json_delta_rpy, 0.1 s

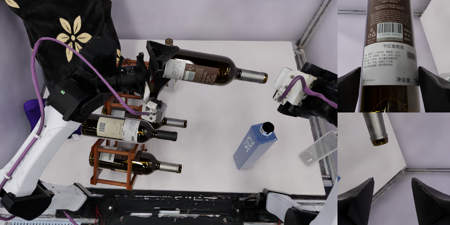R 224 -276 458, 78 43 -46, 62 -37 69, 56. L 279 5 455, 27 -93 -23, -22 18 -96, 74. Camera -120 -7 981, 45 3 -89, 2 -100 -2

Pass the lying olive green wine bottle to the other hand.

{"right": {"position": {"x": -3.4, "y": -5.3, "z": -4.0}, "rotation": {"roll": 0.0, "pitch": -0.2, "yaw": -2.9}, "grip": 0.65}, "left": {"position": {"x": 1.4, "y": 8.9, "z": 7.2}, "rotation": {"roll": -2.1, "pitch": -0.9, "yaw": 1.6}, "grip": 0.39}}
